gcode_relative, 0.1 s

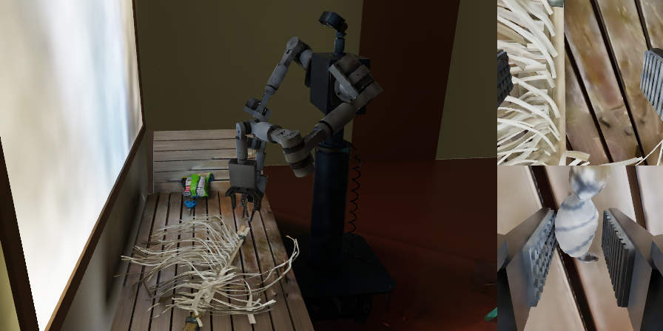R 336 54 37, 22 11 -97, 94 -28 18, 26. L 371 297 199, -6 -16 -99, -94 34 0, 71. Camera 509 1777 909, -10 -93 -34, -99 10 0

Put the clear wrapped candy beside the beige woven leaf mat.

T1 G91 G1 X-0.5 Y0.5 Z-1.4 A-0.1 B0.0 C-0.1 S20.9
T2 G91 G1 X0.0 Y0.0 Z0.0 A0.0 B0.0 C0.0 S70.3
